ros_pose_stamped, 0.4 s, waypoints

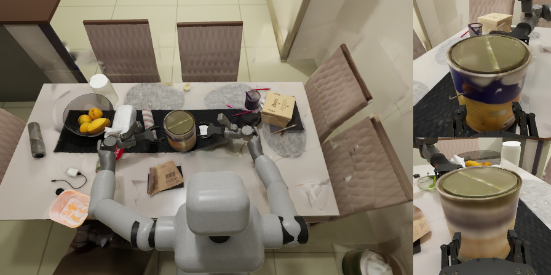R 555 56 139, 21 97 -14, 98 -21 0, 71. L 533 269 147, 40 -88 -25, -91 -41 0, 71. Camera -87 35 1220, 48 -1 -88, -2 -100 0
right_pose: {position: {x: 0.5547, y: 0.0563, z: 0.1389}, orientation: {x: -0.587, y: -0.476, z: -0.510, w: 0.412}}
right_gripper: {position: 0.0710}
left_pose: {position: {x: 0.5332, y: 0.2690, z: 0.1465}, orientation: {x: 0.665, y: -0.429, z: 0.513, w: 0.332}}
left_gripper: {position: 0.0712}

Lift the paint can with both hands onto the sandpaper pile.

right_pose: {position: {x: 0.5527, y: 0.0600, z: 0.1419}, orientation: {x: -0.573, y: -0.479, z: -0.512, w: 0.424}}
right_gripper: {position: 0.0724}
left_pose: {position: {x: 0.5270, y: 0.2657, z: 0.1470}, orientation: {x: 0.658, y: -0.435, z: 0.514, w: 0.337}}
left_gripper: {position: 0.0724}
